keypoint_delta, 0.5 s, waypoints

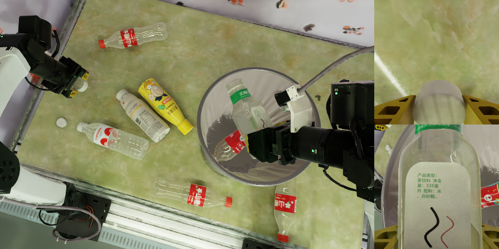R 147 470 96, -55 78 30, 83 44 35, 46. L -322 673 297, 15 98 12, 56 -18 81, 39. Camera 773, 1 97 25, 100 -1 0

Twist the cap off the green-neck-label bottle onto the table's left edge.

R492516505529521501495505464 L485561509453510488472496517
